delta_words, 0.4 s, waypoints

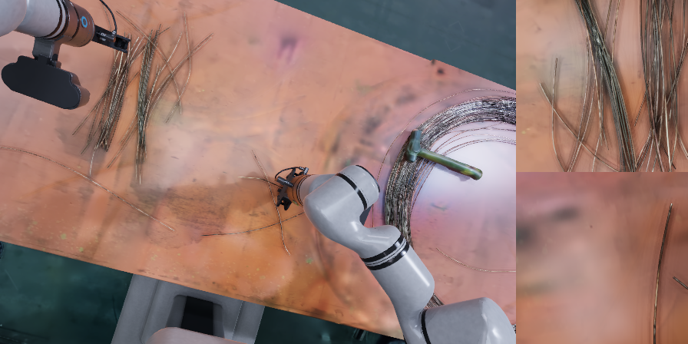R 165 699 -17, 0 100 1, -42 1 -91, 11. L -173 605 255, 13 96 26, -94 4 33, 13. Camera 709, 15 99 3, 99 -15 0

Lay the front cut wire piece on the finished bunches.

R down 3 tipaway 0 close 11 L down 1 tipaway 0 open 1
